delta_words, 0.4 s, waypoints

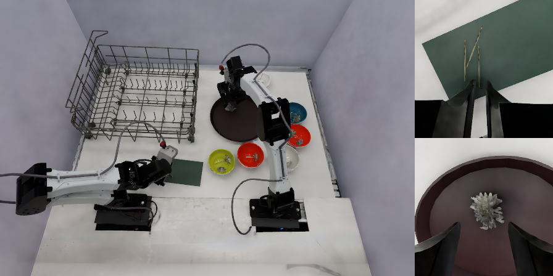R 132 915 672, -15 94 32, 93 2 37, 64. L -152 935 328, 31 76 57, 87 2 -50, 13. Camera 976, 2 88 47, 100 -2 0

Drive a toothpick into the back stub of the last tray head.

R right 2 up 2 away 8 tipaway 1 cw 1 tipright 1 open 1 L up 1 tipright 1 open 1
